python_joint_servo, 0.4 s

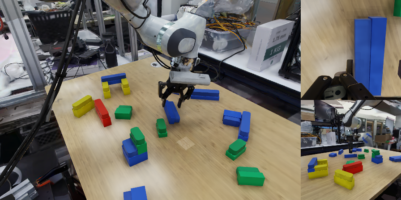R joints 1 41 9 -92 1 123 -58, 632 120 51, -20 8 -98, -88 43 22, 61. Camera 222 -383 512, 44 71 -56, 83 -55 -5
arm.servo_j([0.025, 0.720, 0.151, -1.607, 0.023, 2.153, -1.005])
arm.gripper.move(0.061)

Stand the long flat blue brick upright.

arm.servo_j([0.009, 0.716, 0.168, -1.602, 0.039, 2.135, -1.016])
arm.gripper.move(0.062)
